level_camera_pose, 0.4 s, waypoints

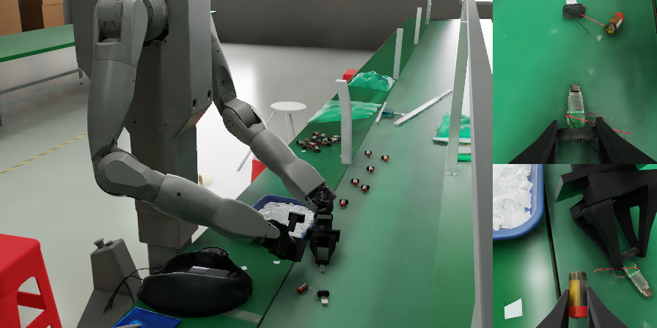R 152 827 1486, 41 64 66, 85 -1 -52, 15. L 229 859 1503, -10 54 -84, -99 0 12, 32. Base. Camera 876, 0 34 94, 100 0 0
R538707621541564566585499448015 L557715626490554416401500512032 B500500500

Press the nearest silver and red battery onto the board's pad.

R537706620539564566586501449000 L557715626490554416401499512000
